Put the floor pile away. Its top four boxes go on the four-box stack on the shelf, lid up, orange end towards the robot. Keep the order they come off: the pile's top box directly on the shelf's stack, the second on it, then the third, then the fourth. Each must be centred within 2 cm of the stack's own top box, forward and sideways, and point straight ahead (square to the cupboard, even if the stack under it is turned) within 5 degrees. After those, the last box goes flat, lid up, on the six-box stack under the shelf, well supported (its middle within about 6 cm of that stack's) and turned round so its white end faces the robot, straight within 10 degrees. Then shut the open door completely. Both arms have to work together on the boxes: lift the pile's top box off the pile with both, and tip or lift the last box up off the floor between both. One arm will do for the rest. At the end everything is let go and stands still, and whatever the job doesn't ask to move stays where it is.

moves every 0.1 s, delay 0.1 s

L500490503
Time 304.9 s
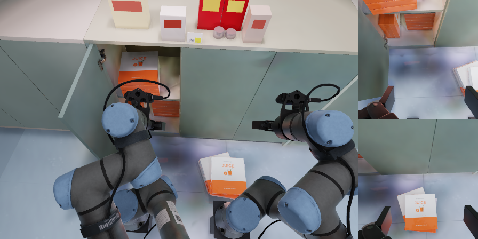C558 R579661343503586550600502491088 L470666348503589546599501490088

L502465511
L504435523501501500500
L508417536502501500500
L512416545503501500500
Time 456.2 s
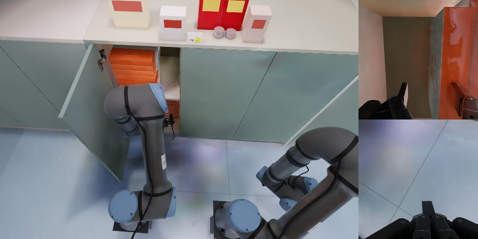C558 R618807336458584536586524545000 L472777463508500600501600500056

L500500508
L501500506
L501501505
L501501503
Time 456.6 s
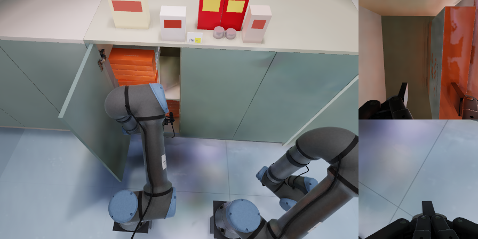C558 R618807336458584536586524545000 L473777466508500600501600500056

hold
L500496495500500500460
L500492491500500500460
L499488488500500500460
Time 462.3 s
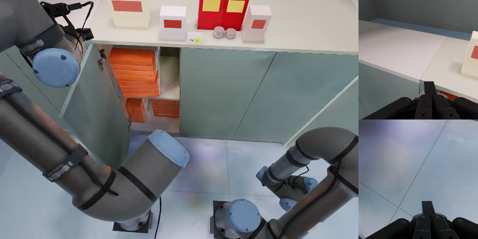C558 R618807336458584536586524545000 L418600394470537588594497534000

hold
hold
hold
hold
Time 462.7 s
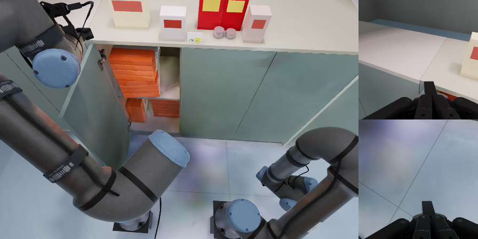C558 R618807336458584536586524545000 L418600393470537588594497534000

L495508503498500496500
L485527509494499485500
L472551517489497470500
L464569521485495458500
L462576520484492450500
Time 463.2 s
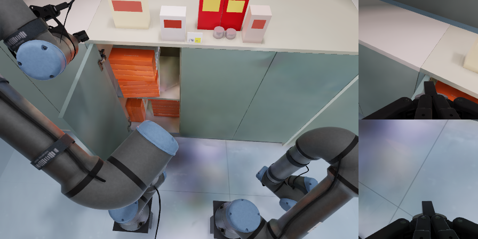C558 R618807336458584536586524545000 L414609396476548585592484536000

L464572516484490448500
L468561512485489451500
L474546509487491460500
L483528506492493474500
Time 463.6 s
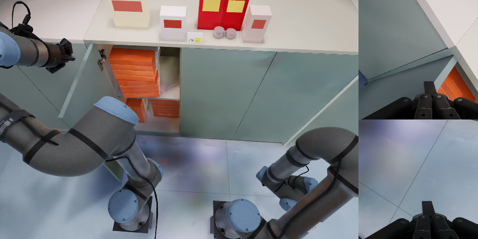C558 R618807336458584536586524545000 L400637404510573568558440556000

L492511503497497489500
L498502501
hold
hold
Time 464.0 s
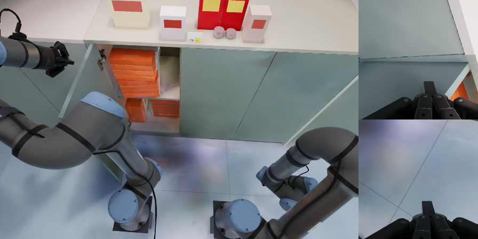C558 R618807336458584536586524545000 L397642405519574564546435561000

hold
L504505500
L508509499
L511512499
L511511499
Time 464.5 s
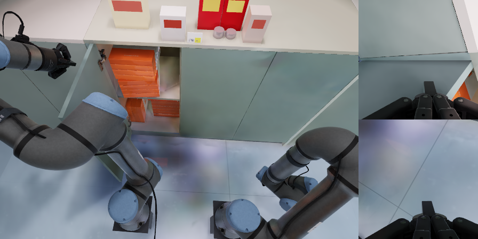C558 R618807336458584536586524545000 L398644405519574564545435561000

L511511500
L510508499
L511505502500499499500
L512503505501498499500
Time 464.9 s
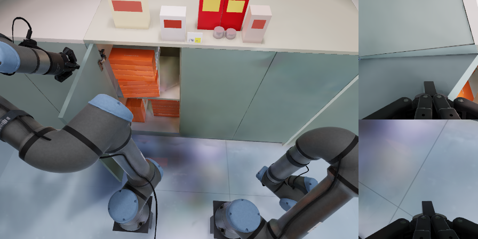C558 R618807336458584536586524545000 L402648405519574564545435561000

L515502508502498499500
L516501508503498500500
L516501508503498500500
L513501507
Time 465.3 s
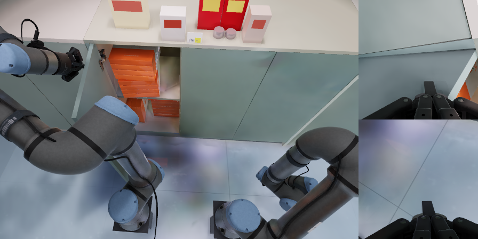C558 R618807336458584536586524545000 L407649407518572567543433561000

L513501507502499499500
L513501507503498499500
L515502507504498499500
L516502508504498500500
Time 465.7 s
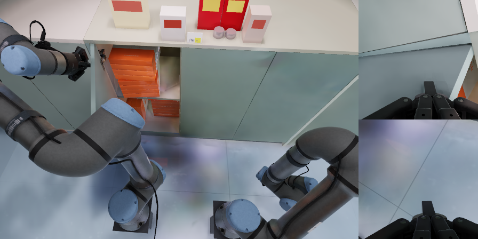C558 R618807336458584536586524545000 L411650410517570569541431560000

L515502507503498500500
L514501507502498500500
L514501506502498499500
L515502507503498499500
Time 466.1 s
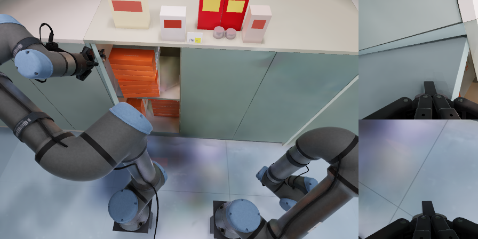C558 R618807336458584536586524545000 L416651412515567572539429558000

L515502507504497499500
L513502507503498500500
L513501506502498500500
L513502507502498500500
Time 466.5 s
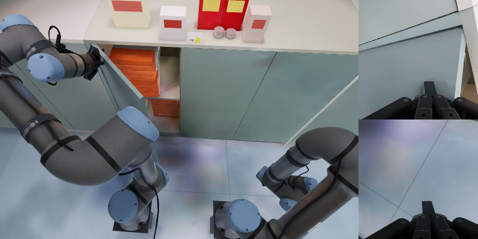C558 R618807336458584536586524545000 L421652415514564575537426557000

L515502507503498500500
L516502508503498499500
L515502507503498500500
L510501505
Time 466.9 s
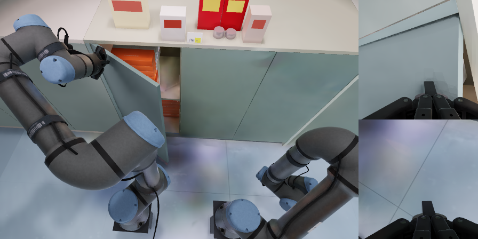C558 R618807336458584536586524545000 L427653417512562578535424555000

L510501504502499500500
L511501505
L516501506502499500500
L516501506502498500500
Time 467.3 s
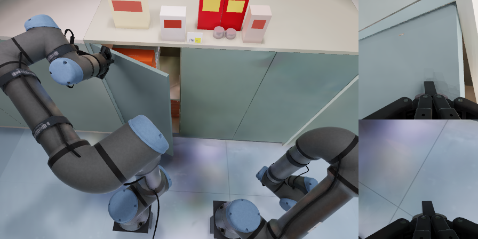C558 R618807336458584536586524545000 L431653419511560579534423554000

L516501506503498500500
L515502507
L515502507502499500500
L511501505
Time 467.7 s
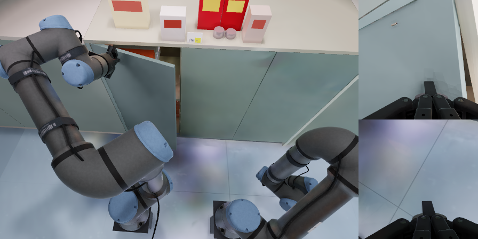C558 R618807336458584536586524545000 L436654421509558581533421552000

L510501504
L512501504501499500500
L515501506
L515501506502499500500
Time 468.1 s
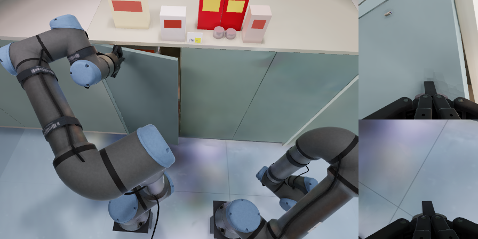C558 R618807336458584536586524545000 L441655423509557582532421552000

L513501506
L512501505
L511501504501499500500
L510501504
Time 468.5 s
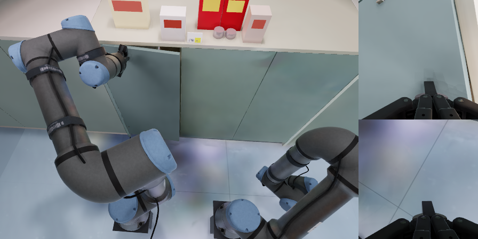C558 R618807336458584536586524545000 L445655425508555583531420551000

L509501504
L508500503
L507500503501499500500
L507500503
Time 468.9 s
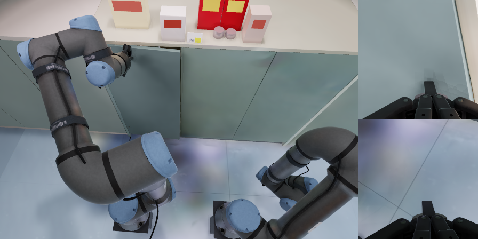C558 R618807336458584536586524545000 L449656426508555583531419550000

L506500503
L506500502
L503500501
L503500501
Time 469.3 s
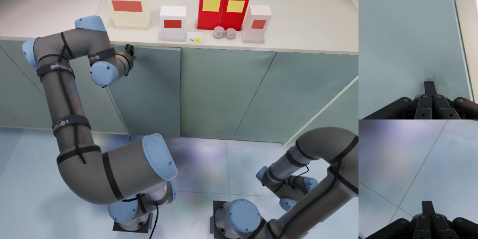C558 R618807336458584536586524545000 L451656427507554584531419550000

L503500502
L504500502
L502500502
L502499501
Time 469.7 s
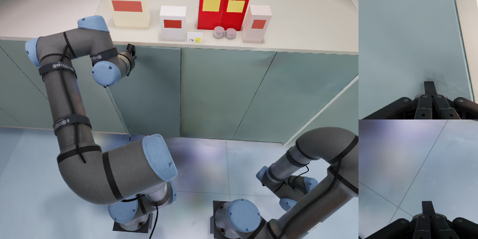C558 R618807336458584536586524545000 L452656427507554584531419550000

L502499502
L503499502501499500500
L503500502
L502500501
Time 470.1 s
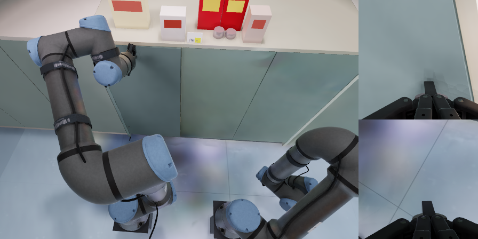C558 R618807336458584536586524545000 L453656428507554584530419550000

L502500501
L502500501
L503500501
L503499502
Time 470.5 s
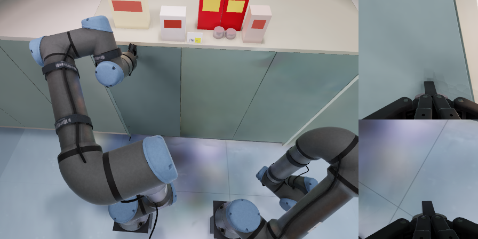C558 R618807336458584536586524545000 L453656428506554584530419550000

L502499501
L502499502
hold
L502500502
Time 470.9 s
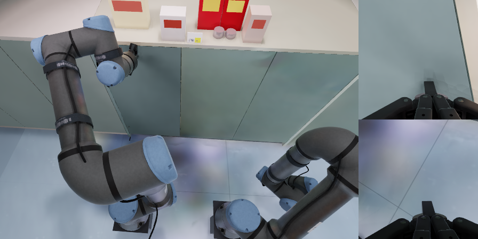C558 R618807336458584536586524545000 L454656428506554584530419550000

L503500502
L503500502
L500500500
L500500500
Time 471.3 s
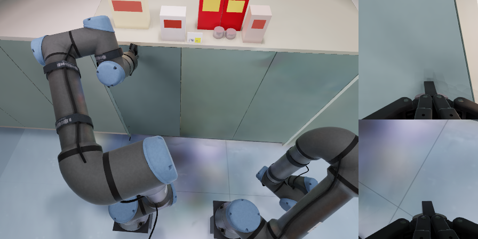C558 R618807336458584536586524545000 L454656428506554584530419550000

L498499498
L495499496
L495499496
L497499498
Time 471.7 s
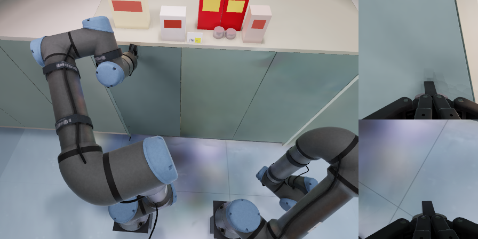C558 R618807336458584536586524545000 L453656428506554584530419550000

hold
hold
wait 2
R500497500500500500540 L499498494
R500493500500500500540 L499496488
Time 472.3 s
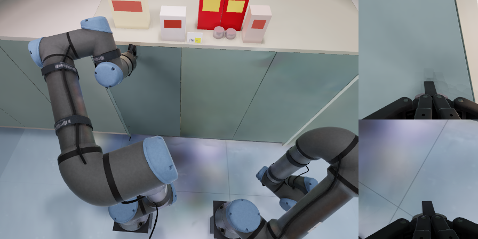C558 R618807336458584536586524545000 L453656427506554584530419550000

R500490501500500500540 L499495484
R500490501500500500540 L500495484
R500492500500500500540 L500496487
R500492500500500500540 L500494487500500500540
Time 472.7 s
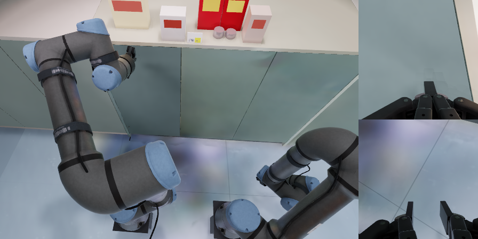C558 R618804336458584536586524545035 L453655423506554584530418550000

R500492500500500500540 L499492488500500500540
R500491500501500500529 L499490487500500500540
R500491500501500500517 L499490488500500500540
R500491500500500500505 L500489488500500500540
